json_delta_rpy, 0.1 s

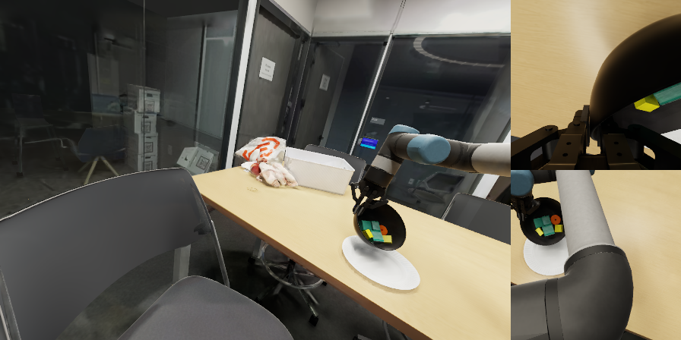R 680 66 143, -6 24 -97, -57 -80 -16, 6. Camera 93 543 442, 93 -15 -33, -10 -98 18

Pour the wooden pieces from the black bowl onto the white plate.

{"arm": {"position": {"x": 0.3, "y": -0.4, "z": -0.1}, "rotation": {"roll": -0.1, "pitch": 0.0, "yaw": 0.1}, "grip": 0.00}}
